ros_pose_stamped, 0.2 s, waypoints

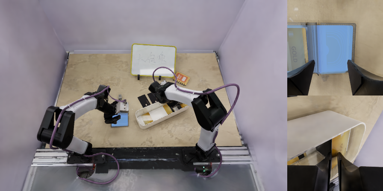R 293 -212 71, 41 -54 -73, 32 -67 67, 12. L 217 165 32, -3 -56 -83, -100 -4 6, 63. Camera -159 13 957, 49 -1 -87, -1 -100 1
right_pose: {position: {x: 0.2931, y: -0.2125, z: 0.0711}, orientation: {x: 0.903, y: 0.229, z: 0.143, w: 0.335}}
right_gripper: {position: 0.0116}
left_pose: {position: {x: 0.2168, y: 0.1648, z: 0.0321}, orientation: {x: 0.696, y: -0.656, z: 0.189, w: 0.225}}
left_gripper: {position: 0.0635}

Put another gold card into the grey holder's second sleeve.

right_pose: {position: {x: 0.2924, y: -0.2097, z: 0.0872}, orientation: {x: 0.915, y: 0.228, z: 0.144, w: 0.300}}
right_gripper: {position: 0.0014}
left_pose: {position: {x: 0.2146, y: 0.1631, z: 0.0303}, orientation: {x: 0.699, y: -0.650, z: 0.189, w: 0.232}}
left_gripper: {position: 0.0638}
